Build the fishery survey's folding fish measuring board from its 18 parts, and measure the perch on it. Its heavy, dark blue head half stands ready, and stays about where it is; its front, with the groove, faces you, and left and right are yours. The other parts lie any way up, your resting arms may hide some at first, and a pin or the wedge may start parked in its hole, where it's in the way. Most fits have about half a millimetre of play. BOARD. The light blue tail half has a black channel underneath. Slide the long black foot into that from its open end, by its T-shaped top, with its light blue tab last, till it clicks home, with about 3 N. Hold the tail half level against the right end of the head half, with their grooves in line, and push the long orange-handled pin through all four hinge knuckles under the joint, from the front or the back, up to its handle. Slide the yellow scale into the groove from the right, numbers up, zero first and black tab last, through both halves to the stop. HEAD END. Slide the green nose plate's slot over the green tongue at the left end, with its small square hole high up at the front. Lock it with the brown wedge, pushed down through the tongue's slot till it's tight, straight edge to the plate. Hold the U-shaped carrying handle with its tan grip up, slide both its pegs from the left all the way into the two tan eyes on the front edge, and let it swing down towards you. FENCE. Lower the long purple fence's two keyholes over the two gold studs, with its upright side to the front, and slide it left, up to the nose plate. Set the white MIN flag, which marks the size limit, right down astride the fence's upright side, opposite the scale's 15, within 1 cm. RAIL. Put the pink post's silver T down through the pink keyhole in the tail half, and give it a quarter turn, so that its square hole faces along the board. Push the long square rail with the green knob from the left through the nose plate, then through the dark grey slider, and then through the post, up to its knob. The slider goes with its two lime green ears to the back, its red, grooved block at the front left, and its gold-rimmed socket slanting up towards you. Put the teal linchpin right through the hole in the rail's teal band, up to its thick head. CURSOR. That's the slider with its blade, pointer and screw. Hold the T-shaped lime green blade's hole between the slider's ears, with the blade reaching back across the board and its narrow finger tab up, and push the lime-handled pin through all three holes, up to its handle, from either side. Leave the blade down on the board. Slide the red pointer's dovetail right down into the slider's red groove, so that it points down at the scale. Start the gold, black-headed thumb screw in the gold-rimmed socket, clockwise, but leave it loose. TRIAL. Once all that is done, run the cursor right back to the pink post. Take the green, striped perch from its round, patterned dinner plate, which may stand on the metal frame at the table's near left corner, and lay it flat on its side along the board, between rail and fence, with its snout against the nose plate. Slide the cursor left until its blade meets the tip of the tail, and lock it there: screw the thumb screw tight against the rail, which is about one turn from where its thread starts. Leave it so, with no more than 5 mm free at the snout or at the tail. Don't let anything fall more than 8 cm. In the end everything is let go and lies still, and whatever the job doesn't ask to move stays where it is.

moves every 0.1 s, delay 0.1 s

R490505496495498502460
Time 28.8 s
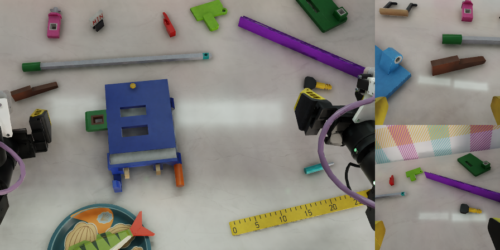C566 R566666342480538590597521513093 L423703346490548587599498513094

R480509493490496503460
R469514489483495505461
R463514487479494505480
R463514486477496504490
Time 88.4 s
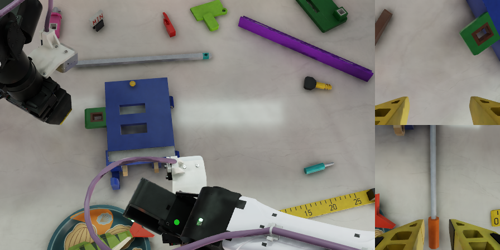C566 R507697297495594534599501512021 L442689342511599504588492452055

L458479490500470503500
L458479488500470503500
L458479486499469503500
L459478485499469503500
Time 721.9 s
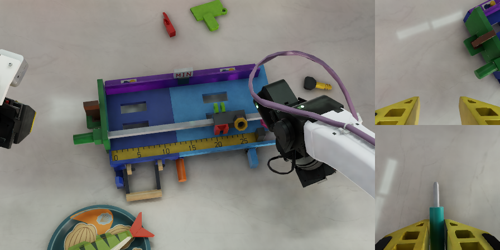C566 R570704323548586514527500404011 L436672332516586548595500468035

hold
R499496501496502507490
R498492501493504513490
R495487502489505520490
R492487500486505524490
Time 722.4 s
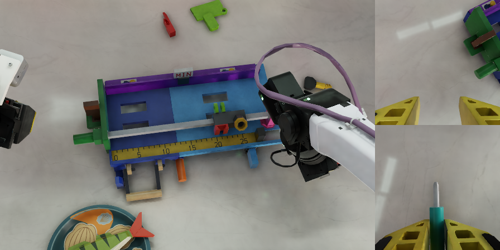C566 R571701325545589512524501403011 L436672332516586548595500468035

R488488498485504527490
R485489497484503528490
R482491497483503530490
R480493499483503531490
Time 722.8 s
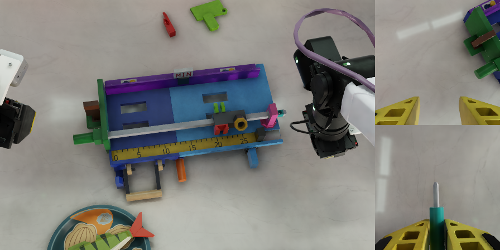C566 R571692329525597504517499401011 L436672332516586548595500468035

R478495501483503532490
R476494501484503533490
R475492503487503534490
R474491505488503534490
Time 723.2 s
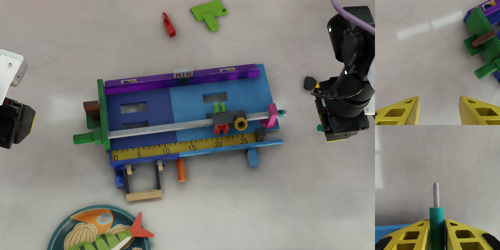C566 R569686333500600495513495401011 L436672332516586548595500468035

R474490507490504534490
R474490509491505535490
R474491509493505535490
R474491510494506536490
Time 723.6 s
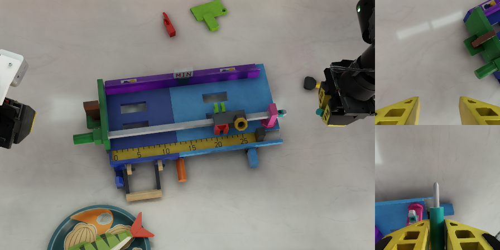C566 R566681337475596491509493401011 L436672332516586548595500468035

R475492512496506536490
R475493513497507536490
R476494514499507536490
R477495515501508536490
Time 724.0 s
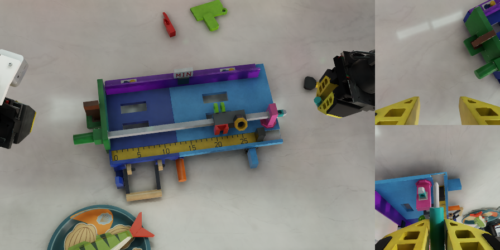C566 R563678340451587493504494400011 L436672332516586548595500468035

R479497515503509536490
R481502514504510536490
R483507515506510535490
R485506517510511534490
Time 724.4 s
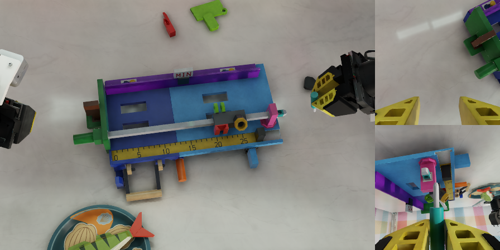C566 R560677341430571498497494400011 L436672332516586548595500468035

R481505516510508527490
R479502514509505520490
R478496513509503515490
R479494511507503512490
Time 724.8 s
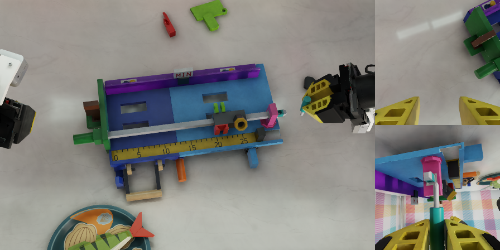C566 R558682343419559504491495400011 L436672332516586548595500468035

R478494507506502511490
R479493506505501511490
R480494505504501511490
R481494505504501510490
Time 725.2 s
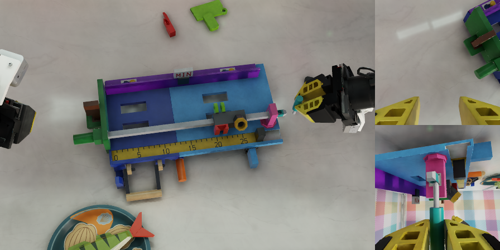C566 R554683343418558507491498400011 L436672332516586548595500468035

R481494504503501510490
R483492504503501510490
R486491504503501510490
R488491504503501510490
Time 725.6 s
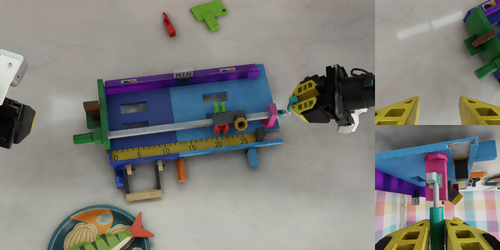C566 R552684344419558507490498400011 L436672332516586548595500468035

R488491503503501510490
R488491502503500510490
R488491502503500510490
R489491502503500510490
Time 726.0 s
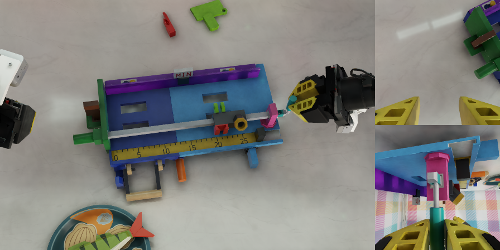C566 R552684344418557508490499401011 L436672332516586548595500468035

R491492502502500508490
R494492502502500506490
R497494502501500504490
R499496501
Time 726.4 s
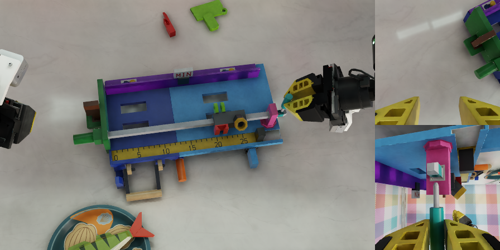C566 R550683344415551509490500401011 L436672332516586548595500468035

R500498500
hold
hold
hold
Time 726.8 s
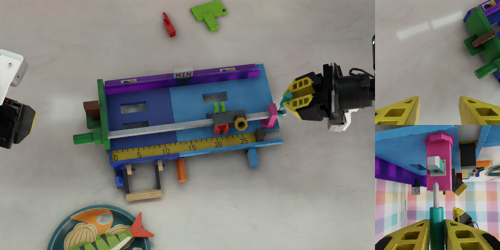C566 R549682344414550509490500401011 L436672332516586548595500468035

R501502500
R502503500
R502505501
R502506501
R502508501
R502509501
R502511501
R502513501
R502514500
R502515500
R502516500
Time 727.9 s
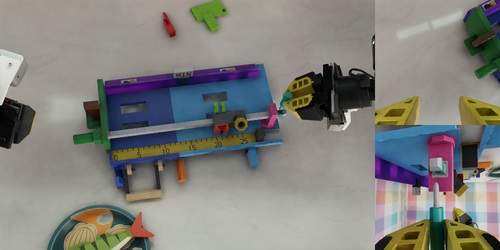C566 R549683345414550510490501401011 L436672332516586548595500468035

R502516500
R502516500
R502515499
R502514500
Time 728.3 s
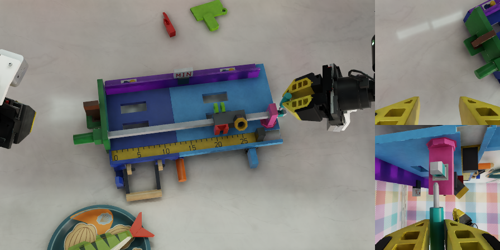C566 R549683345414550510490502401011 L436672332516586548595500468035

R502514499
R502514499
R502513499
R502511500
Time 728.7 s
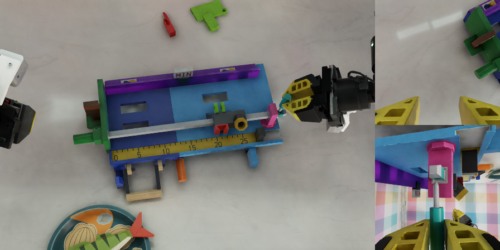C566 R549684344414550510490501401011 L436672332516586548595500468035

R502507501
R502507500
R502507500
R502506500
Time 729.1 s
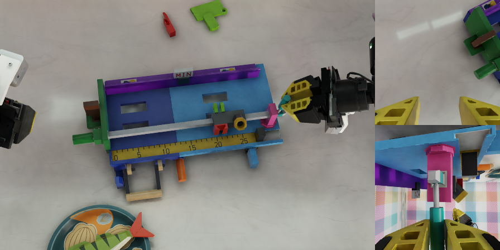C566 R549685345413548509490501401011 L436672332516586548595500468035

R502506500
R502506500
R502506500
R502506500
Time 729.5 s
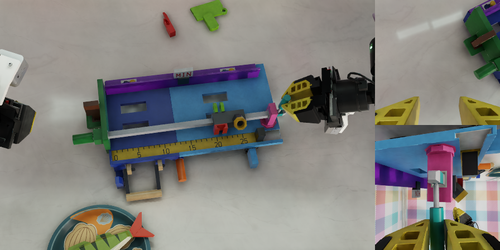C566 R549685345412547509490501401011 L436672332516586548595500468035

R502506500
R502506500
R502506500
R503506500
R504505499499500497490
R504504500499501497490
R504503499499500497490
R504504499499500497490
R504504499499500497490
R503505499499500497490
R503506499499500497490
R502501499
R502499499
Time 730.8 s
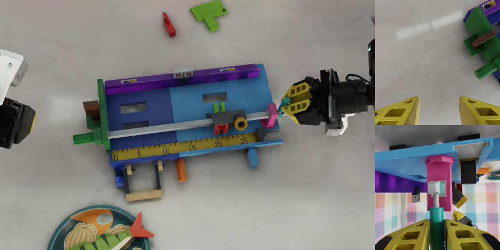C566 R550687344413549508490499401011 L436672332516586548595500468035

R502500499
R502501500
hold
R502500500
R502500500
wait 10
R501501500
R501503500
R501505500
R501506500
